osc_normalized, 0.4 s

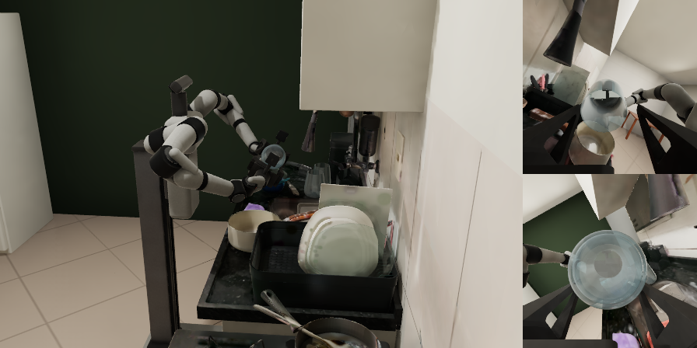R 345 -45 267, 20 95 24, 87 -7 -48, 86. L 351 48 286, 15 -90 40, -88 6 46, 89. Camera 499 -1749 847, -10 93 -34, 99 11 0

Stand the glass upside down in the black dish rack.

[0.174, -0.610, 0.025, -0.565, 0.081, -0.094, -0.76, 0.197, 0.510, -0.099, 0.426, -0.010, -0.012, -1.00]
